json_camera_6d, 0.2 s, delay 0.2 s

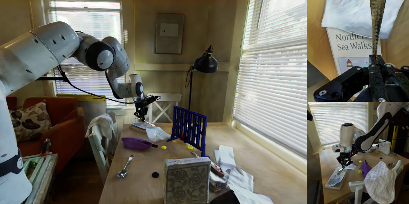R -76 132 1109, 15 90 40, -67 39 -63, 7. Camera 484, 1 -97 -22
{"arm": {"position": [-0.076, 0.132, 1.109], "rotation": [0.729, 0.169, -0.663, -0.667, 0.391, -0.634], "gripper": 0.007}}

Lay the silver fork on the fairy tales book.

{"arm": {"position": [-0.072, 0.124, 1.171], "rotation": [0.791, 0.153, -0.592, -0.596, 0.410, -0.691], "gripper": 0.000}}
